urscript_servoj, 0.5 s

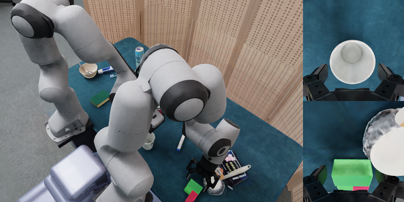R joints -4 15 -18 -152 -18 137 -61, 245 -416 27, -52 -9 -85, 16 -99 0, 76. L joints -29 2 -30 -155 -7 159 -13, 209 -110 96, -3 -6 -100, -99 -10 4, 78. Camera -122 -538 1010, 41 48 -77, 76 -65 0
servoj([-0.0782, 0.2562, -0.3161, -2.6506, -0.3168, 2.3893, -1.0709]) # right
rq_move(27) # right
servoj([-0.5024, 0.0300, -0.5296, -2.7085, -0.1259, 2.7701, -0.2315]) # left
rq_move(21) # left

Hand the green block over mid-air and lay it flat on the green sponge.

servoj([-0.0846, 0.2804, -0.3080, -2.6261, -0.2907, 2.3877, -1.0778]) # right
rq_move(28) # right
servoj([-0.6271, -0.2977, -0.2909, -2.8946, -0.7714, 2.7762, 0.4957]) # left
